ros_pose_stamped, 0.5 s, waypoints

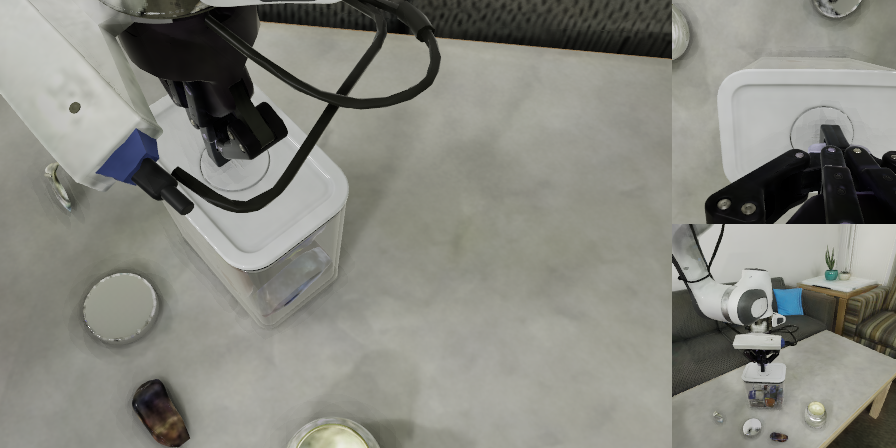R 613 63 180, -2 1 -100, -61 79 1, 2. Camera 681 -205 579, 2 45 -89, 100 -5 -1
pose: {position: {x: 0.6129, y: 0.0631, z: 0.1800}, orientation: {x: 0.323, y: -0.946, z: -0.005, w: 0.006}}
gripper: {position: 0.0018}

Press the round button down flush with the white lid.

pose: {position: {x: 0.6117, y: 0.0627, z: 0.2424}, orientation: {x: 0.323, y: -0.946, z: -0.006, w: 0.008}}
gripper: {position: 0.0557}
